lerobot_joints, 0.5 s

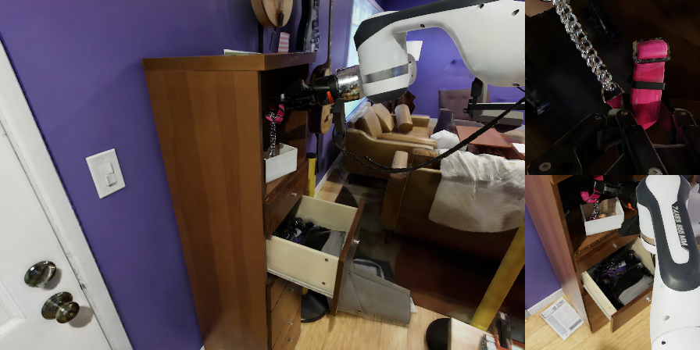R joints -5 4 -25 -99 84 130 -58, 711 -222 245, 90 36 -26, -14 79 60, 28. Camera 321 423 385, 52 -73 -44, -83 -56 -3
{"j1.pos": -5.3, "j2.pos": 4.0, "j3.pos": -24.6, "j4.pos": -99.3, "j5.pos": 84.3, "j6.pos": 129.7, "j7.pos": -57.7, "grip.pos": 32}

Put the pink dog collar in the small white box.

{"j1.pos": -3.1, "j2.pos": 9.0, "j3.pos": -26.0, "j4.pos": -92.5, "j5.pos": 54.8, "j6.pos": 133.9, "j7.pos": 0.1, "grip.pos": 0}
